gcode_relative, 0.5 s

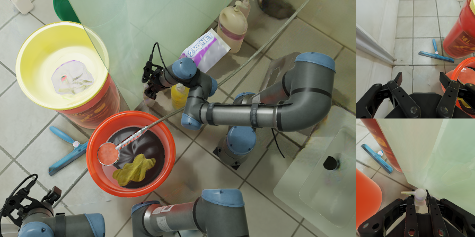R 450 -222 202, 49 26 -84, 47 -88 0, 26. L 374 346 420, 49 0 -87, 0 -100 1, 88. Camera 9 110 1427, 19 -24 -95, -78 -63 0

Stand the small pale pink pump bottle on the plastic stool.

T1 G91 G1 X-27.6 Y1.2 Z59.9 A0.0 B0.0 C-17.1 S0.0
